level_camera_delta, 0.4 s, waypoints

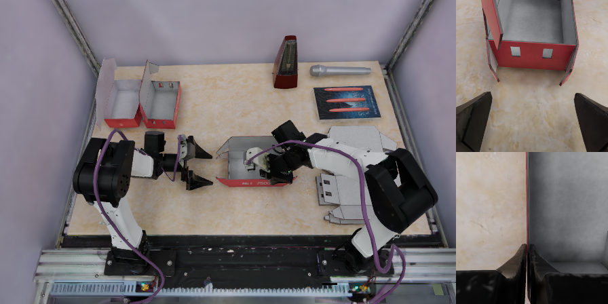R 104 921 407, -53 85 0, 0 0 100, 2. L -96 924 454, 98 19 6, 6 -2 -100, 90. Camera 969, -3 87 49, 100 4 0

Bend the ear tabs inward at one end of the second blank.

R500500500500500500498 L512499505500503500500
